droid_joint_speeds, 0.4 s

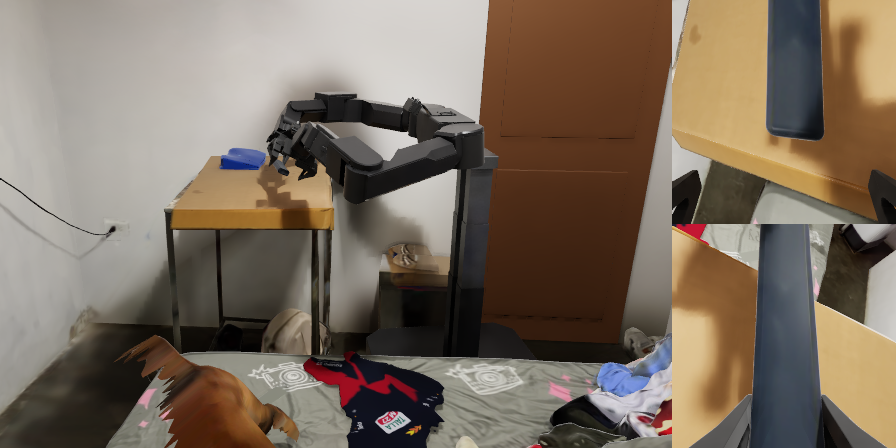R joints -92 48 88 -82 -45 53 6, 512 -146 105, 25 75 -61, 87 10 48, 36. L joints 84 -33 -75 100 60 -20 -60, 490 19 121, 47 -50 -73, -87 -11 -49, 99. Camera 530 1783 585, -10 -93 -34, -99 11 0

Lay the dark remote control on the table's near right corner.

[0.02, 0.27, 0.01, -0.08, -0.19, -0.04, 0.12, 1.00, 0.03, -0.13, 0.07, -0.03, 0.19, -0.17, 0.09, 0.00]
